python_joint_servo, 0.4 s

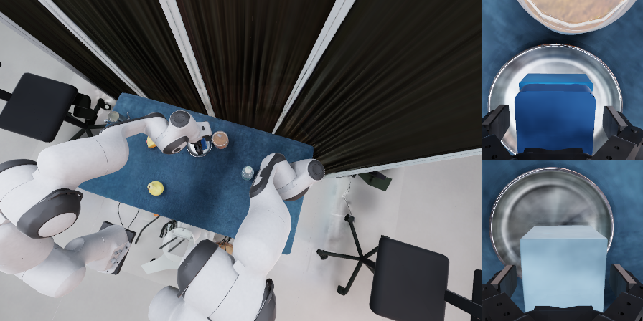R joints -12 31 -8 -111 20 138 38, 578 -437 65, 1 16 -99, -89 46 7, 85. L joints -10 38 -11 -105 11 142 -18, 600 21 40, 0 0 -100, -82 -57 0, 85. Camera 418 -278 1002, 17 6 -98, 33 -95 0
right.servo_j([-0.213, 0.546, -0.145, -1.938, 0.346, 2.403, 0.661])
right.gripper.move(0.085)
left.servo_j([-0.180, 0.663, -0.193, -1.833, 0.195, 2.475, -0.311])
left.gripper.move(0.085)

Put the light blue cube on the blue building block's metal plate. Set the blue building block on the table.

right.servo_j([-0.218, 0.570, -0.137, -1.946, 0.356, 2.439, 0.647])
left.servo_j([-0.186, 0.686, -0.185, -1.827, 0.199, 2.497, -0.316])
